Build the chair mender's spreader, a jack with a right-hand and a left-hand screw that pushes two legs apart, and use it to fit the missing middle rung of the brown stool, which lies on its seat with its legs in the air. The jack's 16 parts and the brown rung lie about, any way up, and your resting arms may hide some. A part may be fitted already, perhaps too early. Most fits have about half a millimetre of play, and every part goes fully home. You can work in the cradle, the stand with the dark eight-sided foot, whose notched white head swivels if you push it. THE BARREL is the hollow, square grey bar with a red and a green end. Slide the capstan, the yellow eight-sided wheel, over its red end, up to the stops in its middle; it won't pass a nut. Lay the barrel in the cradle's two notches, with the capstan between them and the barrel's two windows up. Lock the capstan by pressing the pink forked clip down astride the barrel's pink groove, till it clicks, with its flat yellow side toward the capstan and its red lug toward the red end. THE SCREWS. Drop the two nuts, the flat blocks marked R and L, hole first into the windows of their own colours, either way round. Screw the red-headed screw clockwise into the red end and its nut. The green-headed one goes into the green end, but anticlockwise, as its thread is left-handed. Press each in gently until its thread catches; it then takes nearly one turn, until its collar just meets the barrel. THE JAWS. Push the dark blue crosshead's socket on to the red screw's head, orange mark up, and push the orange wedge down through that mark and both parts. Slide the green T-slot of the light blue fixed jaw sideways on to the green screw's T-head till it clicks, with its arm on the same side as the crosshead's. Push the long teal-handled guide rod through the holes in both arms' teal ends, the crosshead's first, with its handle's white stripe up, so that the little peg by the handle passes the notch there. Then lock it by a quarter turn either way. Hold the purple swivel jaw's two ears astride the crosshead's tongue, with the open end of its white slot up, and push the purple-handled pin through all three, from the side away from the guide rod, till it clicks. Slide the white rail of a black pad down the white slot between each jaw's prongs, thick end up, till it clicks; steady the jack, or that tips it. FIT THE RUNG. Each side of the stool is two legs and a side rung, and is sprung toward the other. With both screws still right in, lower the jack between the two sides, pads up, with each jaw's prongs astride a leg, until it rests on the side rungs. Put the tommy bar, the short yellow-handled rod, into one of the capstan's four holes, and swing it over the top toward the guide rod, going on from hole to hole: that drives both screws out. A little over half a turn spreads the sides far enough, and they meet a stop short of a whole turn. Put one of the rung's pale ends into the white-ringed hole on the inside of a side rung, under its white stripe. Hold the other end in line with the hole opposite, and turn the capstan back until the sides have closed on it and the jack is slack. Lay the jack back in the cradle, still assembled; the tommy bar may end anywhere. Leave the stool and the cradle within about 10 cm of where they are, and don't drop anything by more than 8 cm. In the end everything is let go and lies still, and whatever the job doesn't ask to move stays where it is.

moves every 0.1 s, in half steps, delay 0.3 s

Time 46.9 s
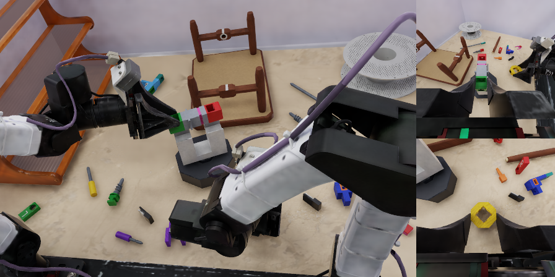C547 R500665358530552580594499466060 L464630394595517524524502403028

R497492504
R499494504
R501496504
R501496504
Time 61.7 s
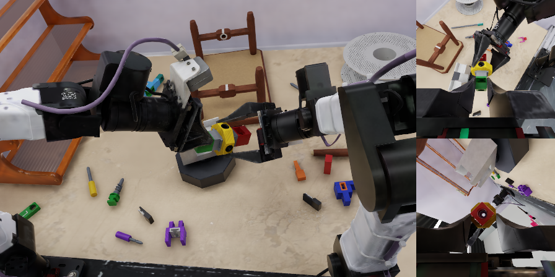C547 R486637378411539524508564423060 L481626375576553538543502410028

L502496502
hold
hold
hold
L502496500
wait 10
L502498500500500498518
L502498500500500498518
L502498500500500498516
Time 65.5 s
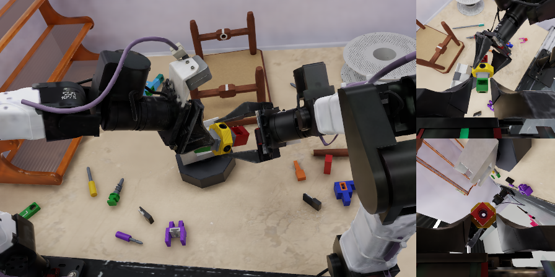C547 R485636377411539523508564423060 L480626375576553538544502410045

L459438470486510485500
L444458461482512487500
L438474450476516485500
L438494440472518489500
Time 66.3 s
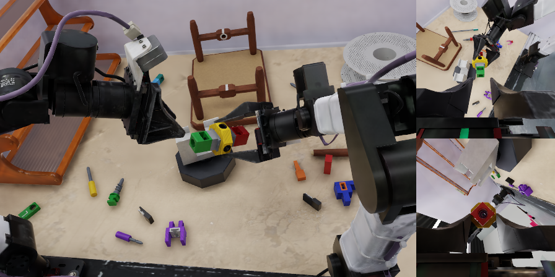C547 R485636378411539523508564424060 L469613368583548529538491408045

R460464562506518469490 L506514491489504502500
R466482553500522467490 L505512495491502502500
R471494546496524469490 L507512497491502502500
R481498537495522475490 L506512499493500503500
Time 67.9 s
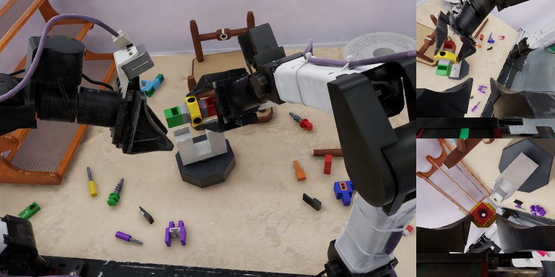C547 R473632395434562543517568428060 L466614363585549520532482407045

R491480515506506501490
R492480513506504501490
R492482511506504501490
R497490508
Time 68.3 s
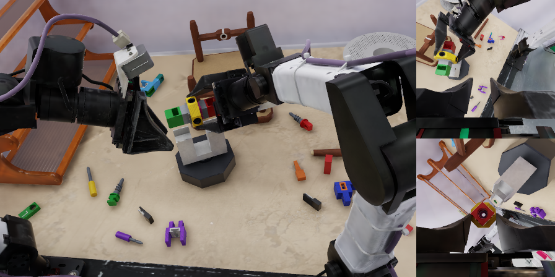C547 R473632396436563544517567428060 L466614363585549520532482407045

R499496504
hold
hold
hold
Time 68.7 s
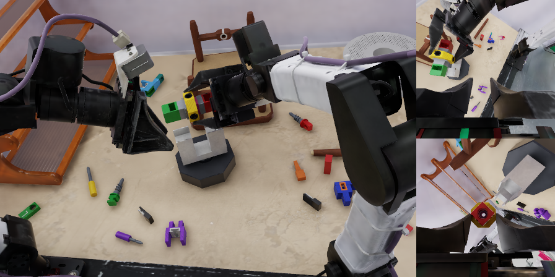C547 R472630397436562546515569429060 L466614363585549520532482407045

hold
R501508496
R501516494500498498490
R501522492
R504526491
R504532489
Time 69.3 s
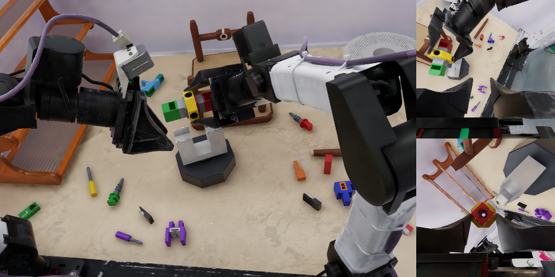C547 R472630398437561547515570430060 L466614363585549520532482407045

R506536487499498496490
R506538487
R506540487499496496490
R504532489499496496490
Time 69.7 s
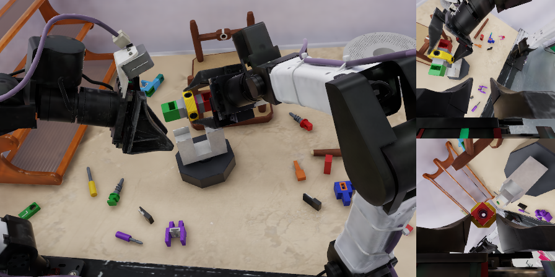C547 R472631398436560548515571431060 L466614364585549520533482407045

R504526491499496496490
R504524491499496496490
R504526489497496495490
R504526489497496495490
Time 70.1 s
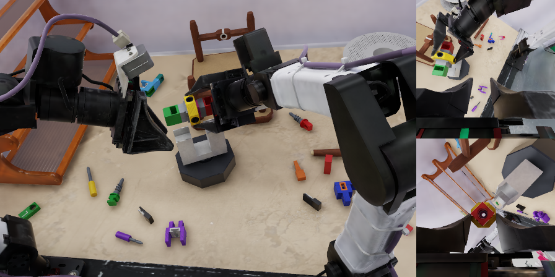C547 R472633397436560548515571431060 L466614364585549520533482407045

R504526489497496495490
R504524491497496495490
R503518492
R501508496
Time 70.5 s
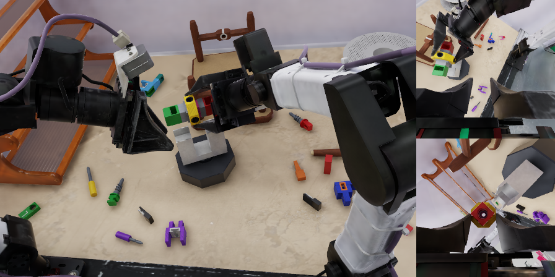C547 R472633397436560548515571431060 L466614364585549520533482407045

hold
hold
hold
R502504500
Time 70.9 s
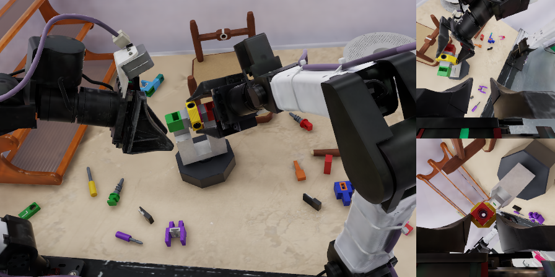C547 R473636396437562547518570431060 L466614364585549520533482407045

R504510503
R504516501
R504520503
R502514502
R499510504
R499508504
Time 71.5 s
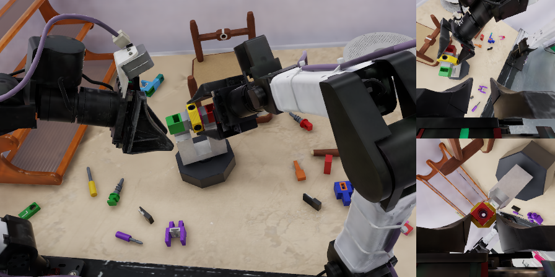C547 R473638396437563546518569430060 L466614364585549520533482407045

R499508504
R499510504
R499512504
R499508504
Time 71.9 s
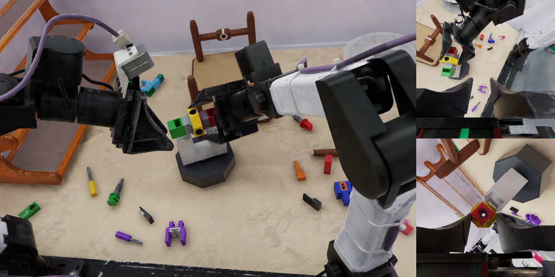C547 R473640395437563546519569430060 L466614364585549520533482407045

R500510502
R499510504
R499508504
R499512504
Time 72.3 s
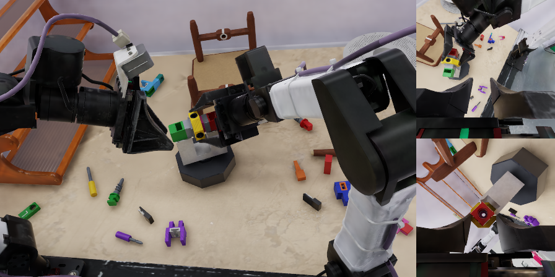C547 R473643395437563546519569430060 L466614364585549520533482407045

R500514502
R500510502
R500510502
R500510502
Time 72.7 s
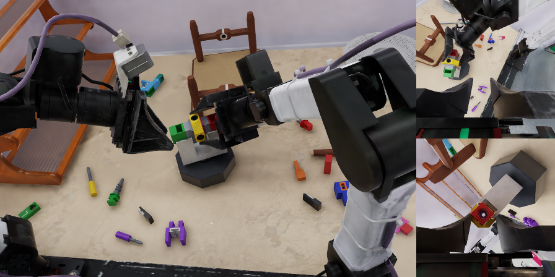C547 R473645396437563546519569430060 L466614364585549520533482407045

R500508502
R500506502
R502506500
R502504500
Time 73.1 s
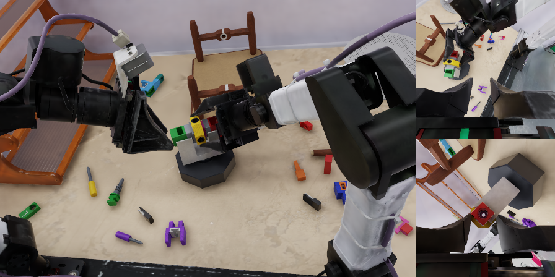C547 R473647396437562546519570431060 L466614364585549520533482407045

R502506500
R502506500
R502506500
R504504501
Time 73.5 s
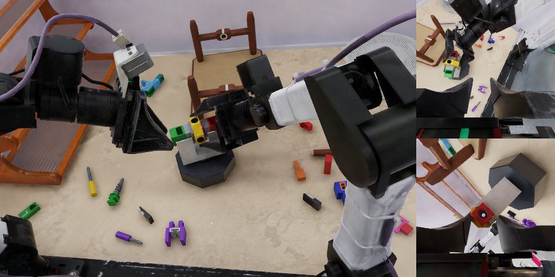C547 R473647396436562546518570431060 L466614364585549520533482407045

R504504501
R504504501
R504504501
R504504501
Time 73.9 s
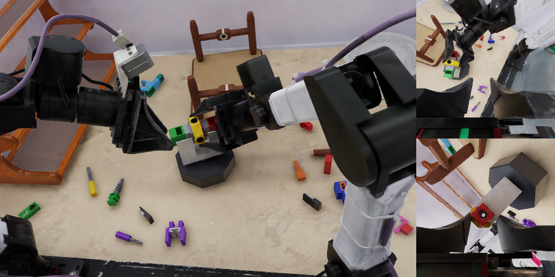C547 R472647396436561546518571431060 L466614364585549520533482407045

R504504501
R504504501
R504504501
R504504501
R504504501
R504504501
R502504500
R502504498
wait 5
R496502497
R491500496
R485498495500498500490
R485498495
R489498496
R489498496
R489498496
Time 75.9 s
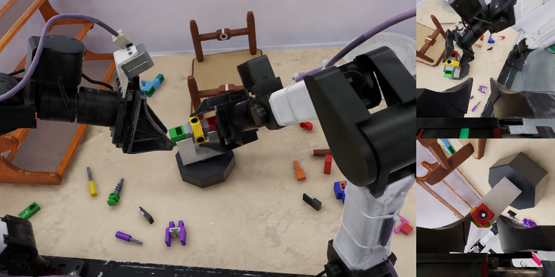C547 R472647396436561546518570431060 L466614364585549520533482407045

R488498498
R489498496
R489498496
R490498498
R490498498
R490498498
R496498499
R502498500500500500490
R506498503
R506498503
R506498501
R506498501500500500518
R506498503500500500518
R506498501500500500516
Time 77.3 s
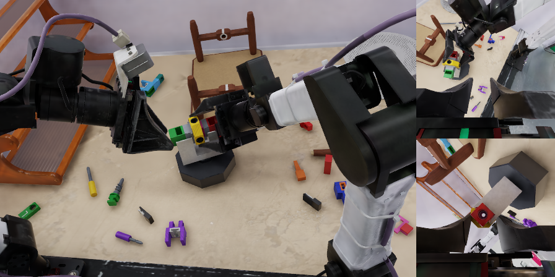C547 R472647396436561546518570431060 L466614364585549520533482407045

R502494502
R500490502
R498490502
R498490502
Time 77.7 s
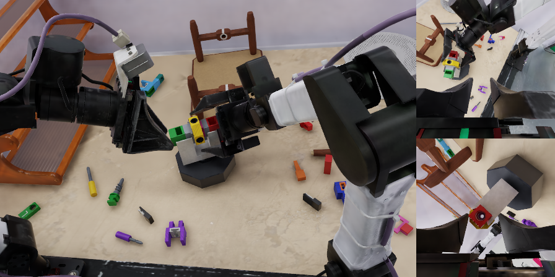C547 R473648396437563546518569430076 L466614364585549520533482407045

R498490502
R498490502
R498490502
R500490502
R500492502
R499492504
R499492504
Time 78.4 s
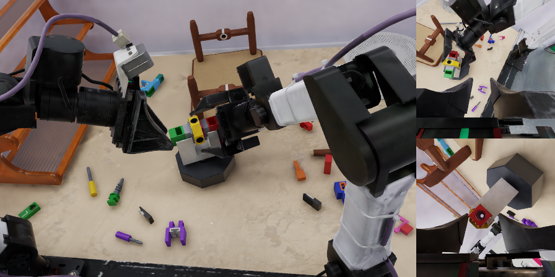C547 R473648396437563545518569430076 L466614364585549520533482407045

R499492504
R499492504
R499494504
R499492504
R499494504
R498494502
R498494502
R498494502
R500496502
R500496502
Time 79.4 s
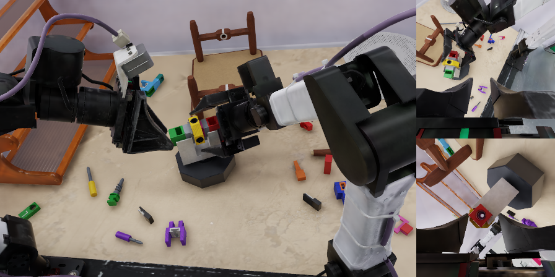C547 R473647396436562545518569430076 L466614364585549520533482407045

R500496502
R500496502
R500496500
hold
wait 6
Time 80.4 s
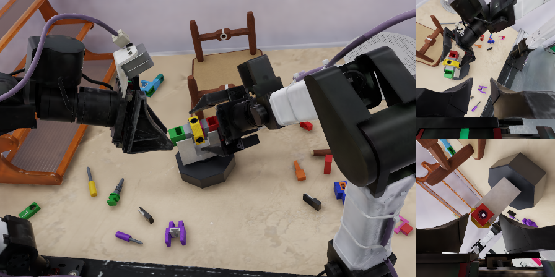C547 R473647396436562546518570431076 L466614364585549520533482407045

R506490489 L483504505487490502500
R512478478 L466506510477478504500
R518468467 L449510511466468506500
R524470458 L439514511460460509500
R521494463492500499500 L435518508457458510500
R515514472490500498500 L434524506455456512500
R508536477485500495500 L432530506455454512500
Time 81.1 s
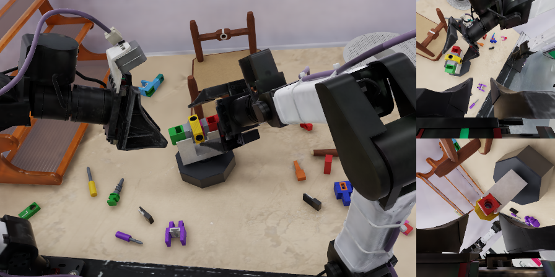C547 R473640394435559548517573434077 L462614365583551524541476412045

R506546479483500495500 L432532504455452512500
R506542481485500495500 L431530501457452510500
R505540483487500496500 L431530501457452510500
R505536485487500496500 L431530500458450509500
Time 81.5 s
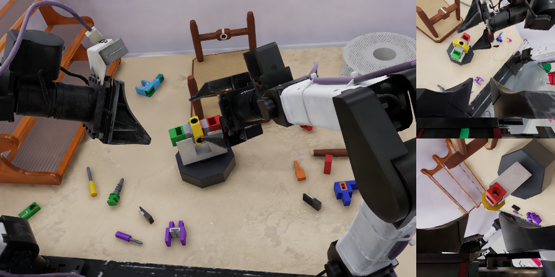C547 R475635393435557550516575436077 L453615367575558530558463427045

R502526490490498498500 L433530500460450509500
R501516496494500499500 L434532496460450509500
R500512498 L434532496460448509500
R500506500 L434534496460448507500
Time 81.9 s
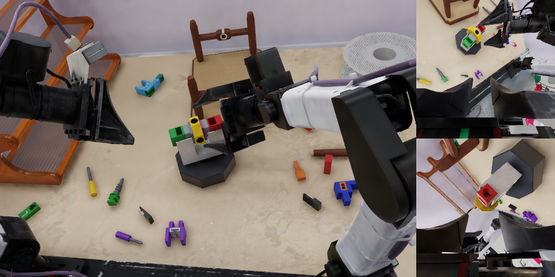C547 R476639391436560548517572432077 L444617368567565536573454449045

L434534494462448507500
L434536494462446507500
R500496502 L437540490462446507500
R500496502 L437544490462446507500
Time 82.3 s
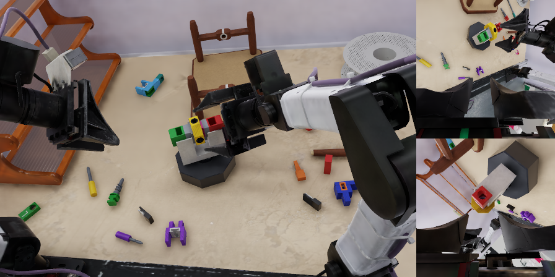C547 R476641390436562546517570431077 L435619369557572540582449475045

R500496502 L437546490462446507500
R500496502 L437550490462446507500
R500496502 L437556486460446507500
R500496502 L440560485460446507500
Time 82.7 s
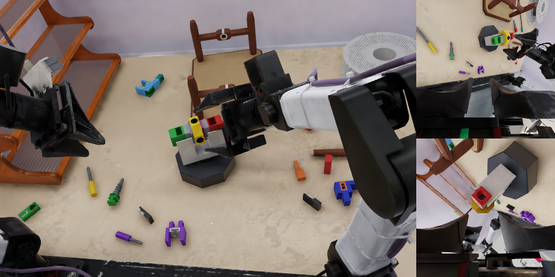C547 R476641390436562546518570431077 L427620369547577543585447502045

R500496502 L440564483460446507500
R500496502 L440564483460446507500
R500496502 L440564483460444507500
R500496502 L442564483462444505500
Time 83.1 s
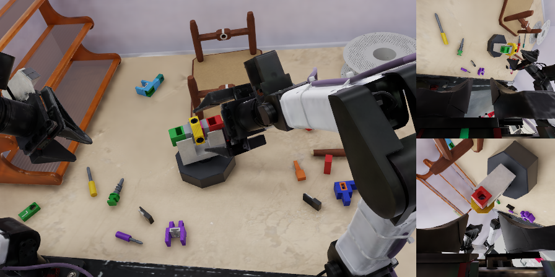C547 R476641390436562546518570431077 L420623370537581545580447529045

R500496502 L444564482462444505500
R500496502 L444564482462444505500
R500496502 L444562484463444503500
R500496502 L444564484463444503500
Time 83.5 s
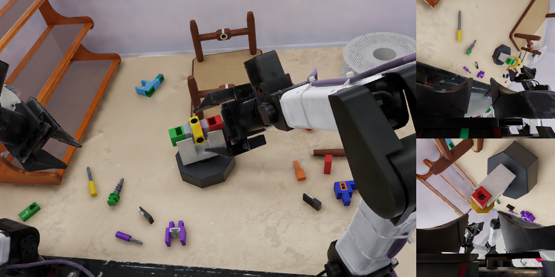C547 R476641390436562546518570431077 L412627371526586544569452554045

L444564482463444501500
R500496502 L449566480463444501500
L449564478463444501500
R500496502 L449566478464444499500
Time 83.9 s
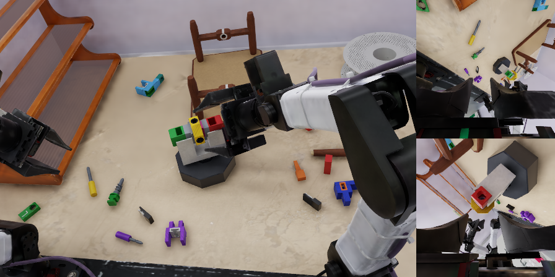C547 R476641390436562546518570431077 L405632372516590541550457575045

L447566480464444499500
L447570480464444497500
L449570480464444497500
L449570480466444496500
